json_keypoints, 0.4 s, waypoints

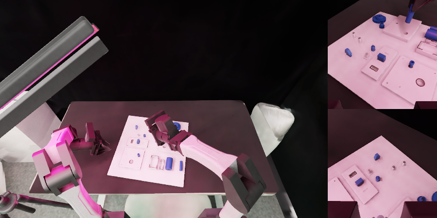R 358 31 132, 62 47 -63, 61 -79 1, 13. L 347 286 76, 33 -82 -48, -93 -38 0, 28. Camera -89 2 882, 65 -1 -76, -3 -100 -1
{"right": {"points": [284.4, -25.3, 208.0, 348.4, 44.0, 132.0, 368.5, 17.7, 132.2]}, "left": {"points": [307.5, 383.9, 132.7, 324.5, 276.9, 75.6, 369.3, 295.0, 75.4]}}

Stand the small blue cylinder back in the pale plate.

{"right": {"points": [295.6, -53.5, 190.9, 361.7, 2.8, 107.4, 372.8, -13.9, 107.4]}, "left": {"points": [306.9, 383.7, 132.7, 323.8, 276.7, 75.3, 369.4, 295.2, 75.5]}}
